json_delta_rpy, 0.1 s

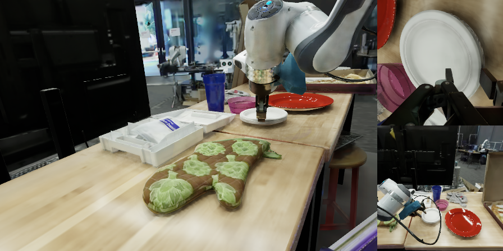R 439 23 47, 38 -42 -83, -53 63 -56, 41. Camera -69 587 270, 82 -48 -32, -52 -85 -8

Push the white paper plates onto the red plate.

{"arm": {"position": {"x": -0.3, "y": 0.2, "z": 0.0}, "rotation": {"roll": 0.1, "pitch": 0.2, "yaw": 0.0}, "grip": 0.45}}
